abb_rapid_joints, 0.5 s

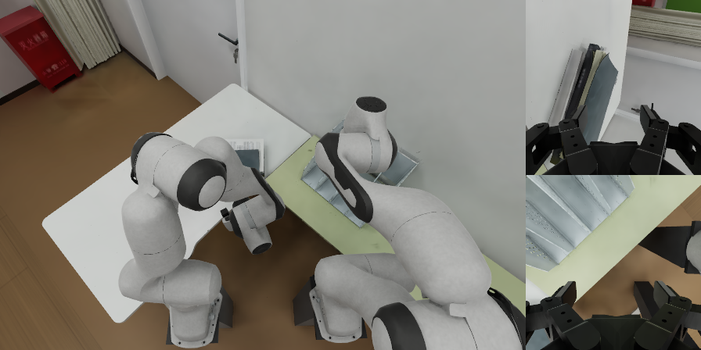R joints 1 -41 0 -155 0 111 45, 317 -242 337, -4 0 -100, -100 -3 4, 85. L joints -6 20 -35 -159 119 101 42, 410 121 123, 89 33 -31, 21 31 93, 59. Camera -141 27 1154, 50 -2 -86, -3 -100 1
T_ROB_R: MoveAbsJ [1.0,-41.0,0.2,-154.7,0.3,111.3,44.7], vmax, fine, tool0;
T_ROB_R: g_MoveTo 84.9;
T_ROB_L: MoveAbsJ [-5.9,19.5,-34.8,-159.4,118.5,100.7,42.2], vmax, fine, tool0;
T_ROB_L: g_MoveTo 59.4;

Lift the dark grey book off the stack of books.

T_ROB_L: MoveAbsJ [-8.5,25.7,-29.4,-159.8,131.2,95.3,48.5], vmax, fine, tool0;
T_ROB_L: g_MoveTo 60.0;
